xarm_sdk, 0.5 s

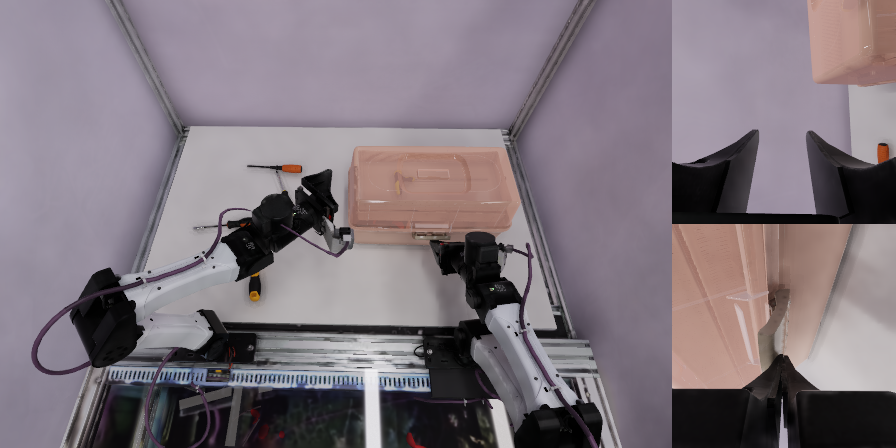R 246 -239 123, 81 7 -58, -58 -6 -81, 0. L 299 30 294, 70 -70 -13, -9 9 -99, 45. Camera -205 -8 944, 52 2 -85, 3 -100 -1
right.set_servo_cartesian([245.6, -239.5, 122.7, -125.6, -0.2, -84.7])
right.set_gripper_position(0)
left.set_servo_cartesian([299.0, 30.0, 293.5, -97.2, -0.3, -134.8])
left.set_gripper_position(417)

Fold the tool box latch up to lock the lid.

right.set_servo_cartesian([263.4, -240.2, 130.9, -125.5, -0.2, -85.0])
left.set_servo_cartesian([299.0, 30.0, 293.4, -97.3, -0.3, -134.8])
left.set_gripper_position(425)
